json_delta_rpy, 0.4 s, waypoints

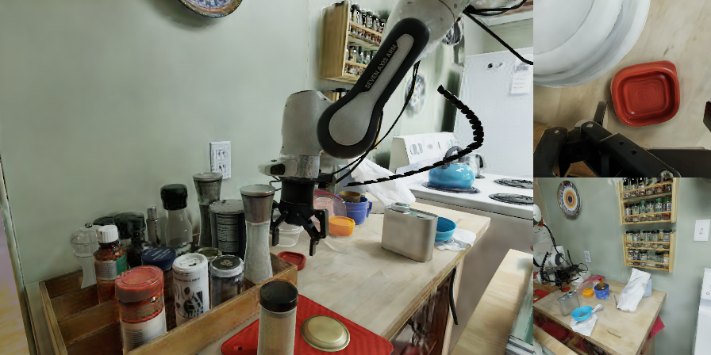R 449 335 32, -4 9 -100, -95 -31 1, 87. Camera 56 772 321, 73 -65 -20, -67 -75 1

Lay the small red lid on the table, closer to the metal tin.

{"arm": {"position": {"x": 8.2, "y": -0.6, "z": -10.1}, "rotation": {"roll": 0.3, "pitch": -0.3, "yaw": 1.5}}}
